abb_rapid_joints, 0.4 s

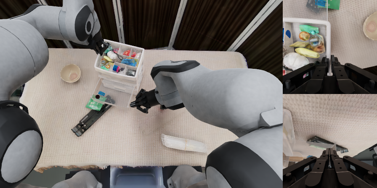R joints 14 5 0 -151 82 129 -14, 367 -12 105, -4 79 -61, -100 -4 1, 1. L joints -10 15 0 -108 0 123 144, 607 142 224, 0 -1 -100, 33 95 0, 5. Camera 133 -35 842, 36 -2 -93, -5 -100 1
T_ROB_R: MoveAbsJ [14.4,4.9,-0.2,-151.2,82.4,128.9,-14.2], vmax, fine, tool0;
T_ROB_R: g_MoveTo 1.4;
T_ROB_L: MoveAbsJ [-9.9,14.6,-0.1,-108.1,-0.1,123.1,144.0], vmax, fine, tool0;
T_ROB_L: g_MoveTo 4.9;

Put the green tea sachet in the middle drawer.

T_ROB_R: MoveAbsJ [11.5,1.6,-2.8,-154.1,77.1,127.1,-11.3], vmax, fine, tool0;
T_ROB_R: g_MoveTo 0.0;
T_ROB_L: MoveAbsJ [-10.0,15.2,-0.2,-108.3,-0.1,123.1,143.8], vmax, fine, tool0;
T_ROB_L: g_MoveTo 0.1;
